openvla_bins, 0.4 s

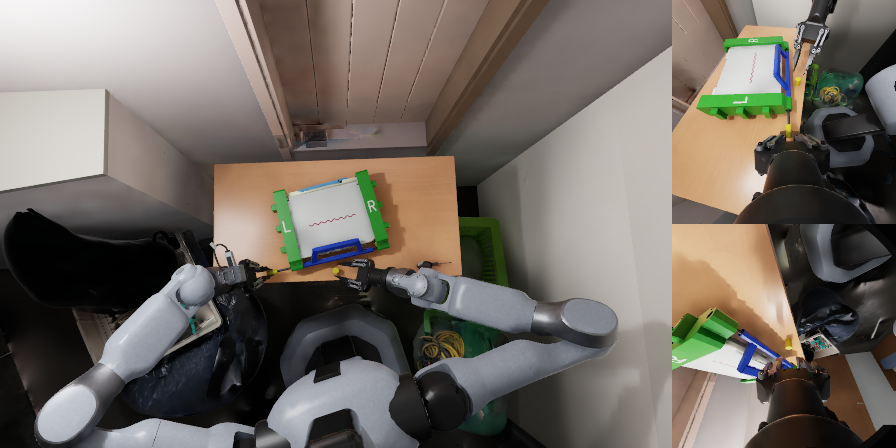R 6 135 1299, -76 -7 65, -21 97 -15, 33. L -191 142 1307, 50 0 87, 24 96 -14, 14. Camera 1363, 0 -14 -99

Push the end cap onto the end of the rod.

127 129 133 128 129 127 95 128 128 128 128 128 128 0
